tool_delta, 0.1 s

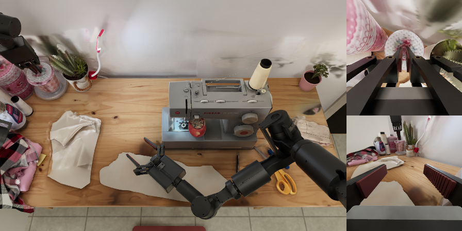R -144 939 356, -71 22 67, 68 0 73, 84. L -587 885 689, -8 97 24, 93 -1 36, 7. Camera 1050, 0 88 47, 100 0 0

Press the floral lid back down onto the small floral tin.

R500500500500500500501 L499498511501501497493
